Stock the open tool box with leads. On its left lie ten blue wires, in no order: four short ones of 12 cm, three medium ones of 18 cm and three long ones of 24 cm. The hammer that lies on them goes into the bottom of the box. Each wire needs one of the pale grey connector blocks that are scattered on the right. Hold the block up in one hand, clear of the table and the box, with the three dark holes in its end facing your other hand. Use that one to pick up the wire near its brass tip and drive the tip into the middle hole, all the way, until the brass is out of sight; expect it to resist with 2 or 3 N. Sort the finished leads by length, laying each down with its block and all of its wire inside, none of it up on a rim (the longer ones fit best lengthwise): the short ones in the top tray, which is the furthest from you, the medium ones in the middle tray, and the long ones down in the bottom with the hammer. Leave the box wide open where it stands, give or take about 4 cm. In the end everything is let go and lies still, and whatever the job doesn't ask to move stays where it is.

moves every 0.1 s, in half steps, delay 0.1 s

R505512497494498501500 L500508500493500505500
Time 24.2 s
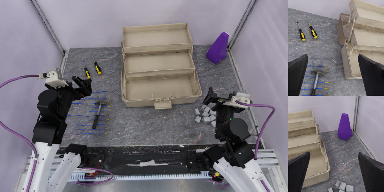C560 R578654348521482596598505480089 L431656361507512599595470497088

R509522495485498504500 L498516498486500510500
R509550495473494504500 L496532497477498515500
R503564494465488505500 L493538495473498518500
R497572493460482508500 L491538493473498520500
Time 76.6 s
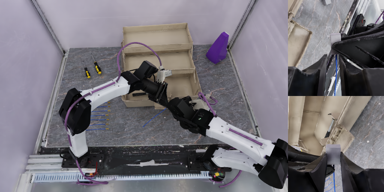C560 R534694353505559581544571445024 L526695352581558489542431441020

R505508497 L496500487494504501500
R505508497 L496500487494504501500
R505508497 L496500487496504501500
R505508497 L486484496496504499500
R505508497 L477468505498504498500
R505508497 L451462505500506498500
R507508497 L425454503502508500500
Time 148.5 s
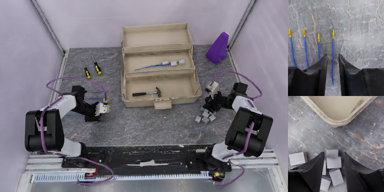C560 R579721367440562551562495578036 L439730350558581504502503400018

R499514494
R499512494
R501508496
R502504498
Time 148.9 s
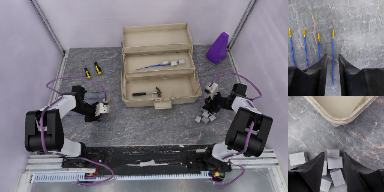C560 R578722367440562551562495578036 L439730350558581504502503400018

hold
hold
hold
hold
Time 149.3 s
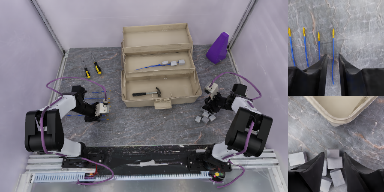C560 R578723367441562552562494578036 L439730350558582504502503400018

R500506498498500502500 L500506500498502500500
R500508498 L500512500496500499500
R500508498 L500512502
R500506498 L499506504
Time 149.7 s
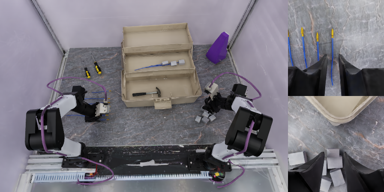C560 R579723366441562551562495578036 L439731349558582502502501400018

L501502504
R500502500498500502500
hold
hold
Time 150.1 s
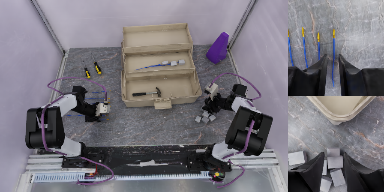C560 R579724366441562551562496578036 L439732350558582503502502400018

R500504500 L500504500498502500500
R500506502498500502500 L500506500
R500516502495500503500 L500508500496500499500
R500526502493500503500 L500508502
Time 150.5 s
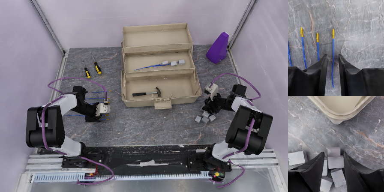C560 R579725366440563550562497578036 L439733350558582501502500400018

R499526504493500503500 L499506504
R501522504 L499508504498500500500
R501512506 L500508502
R501508504 L500508502
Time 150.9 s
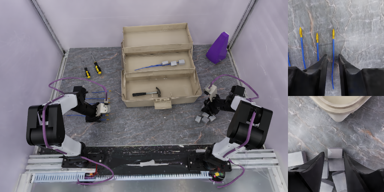C560 R579729366439564547562501578036 L439734350558582501502499400018

R499504504500500500464 L500508502498500500483
R500502502500500500464 L500508500498500500483
R498502500498500502477 L500508500498502500490
R498502500498500502478 L499508506
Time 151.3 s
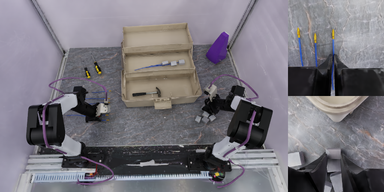C560 R579729366439563548562500578024 L439734349558581499502498400001

R498502500498500502478 L499508506
L499508506
L499508504
L499508506
R498490498500500500490 L499496506504502501500
R498480498502500498490 L499484504508502499500
R500454498509500495490 L499458504516502500500
R498428498515500492490 L499430506524502502500
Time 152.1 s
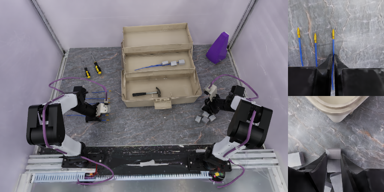C560 R579729366439563548562501578024 L439734349558581500502498400001

R500422500518500491490 L500428502524502502500
R502428502518500491490 L501442494516502500500
R502454502511500494490 L499470492
R502474500505500497490 L501486494
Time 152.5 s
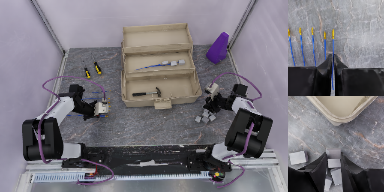C560 R578722366441562552562494578024 L439725350557581510502511401001

R501478504 L500488498
R503478505507500497490 L500488500
R503476507507500495490 L500488500
R505476507507500495490 L500488502
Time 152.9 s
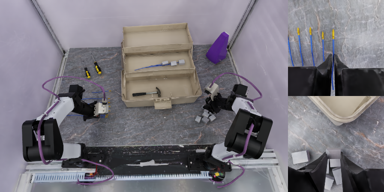C560 R578722365441562551562495578024 L439725350558581509502510400001

R503478507507500495490 L500488502
R505480509507500497490 L499488506
R503488507 L501490506
R501496504 L501494504
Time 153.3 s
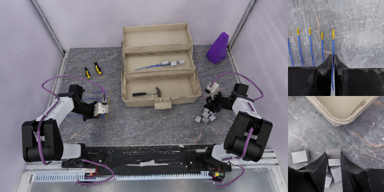C560 R579719366442562553562492578024 L439724349558581509501510401001

hold
hold
hold
R508504503488504496490
R513506508479508493490
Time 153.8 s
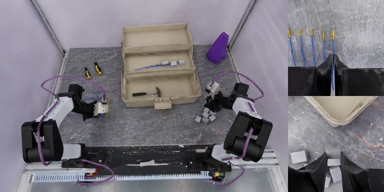C560 R579719366442562553562491578024 L439723350557581509501511401001

R523508512467514489490
R525518506455520489490
R529526496447526488490
R532528491445528488490
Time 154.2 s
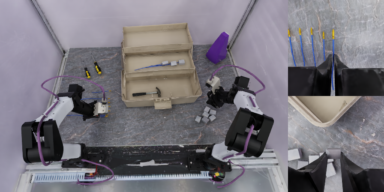C560 R583717370449570550565494576024 L439723350557581509501511401001

R532526489446530486490
R532526489446532484490
R532526489446534482490
R532526487446534480490
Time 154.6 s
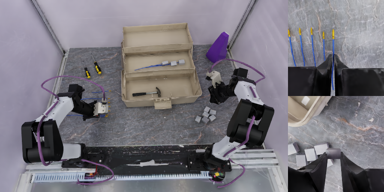C560 R588718372460583539574503567024 L439723350557581509501511401001

R534524487449536478490
R535522485451536476490
R535522485453538475490
R535520485453538475490
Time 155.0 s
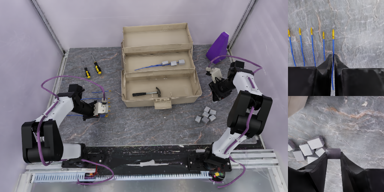C560 R593719374474593527583507555024 L439723350557581509501511401001

R536522487454538473490
R536524487456538471490
R534538487460536472490
R531550484464534472490
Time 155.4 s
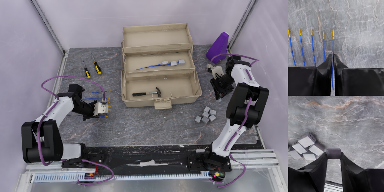C560 R599721376489598514591504541024 L439723350557581509501511401001

R520566475471526479490
R509578467476518486490
R503562470483510491490
R498552473487506494490
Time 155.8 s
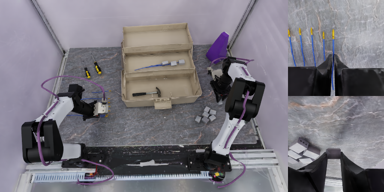C560 R602727374497600503595502531024 L439723350557581509501511401001

R497538481491504495518
R496532485493504495518
R497530483490504497517
R497528483490504497500
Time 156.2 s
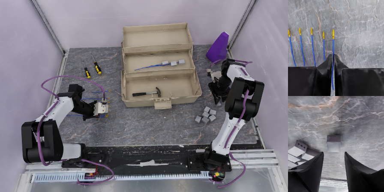C560 R602730374499600502595501530040 L439723350557581509501511401001

R497528481490504497500
R497528481490502497500
R497526483490502498500
R498518490494502499500
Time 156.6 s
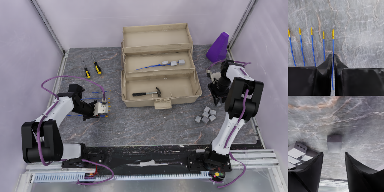C560 R602732373499600500596500529041 L439723350557581509501511401001

R499508496
R503474505508500499500
R504444511516500500500
R507438507528498504500
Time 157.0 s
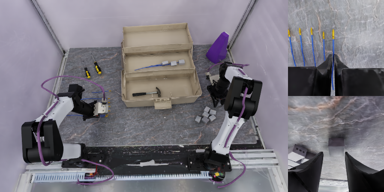C560 R601734371500600498596501528041 L439723350557581509501511401001

R508434501541498508500
R506438499551498510500
R507446505557496511500
R505456521559494509500
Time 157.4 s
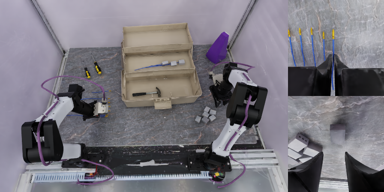C560 R602728368499599510597499526041 L439723350558581509501511401001

R502462529559490509500
R503464535551490508500
R504464537543490507500
R504466537534490503500
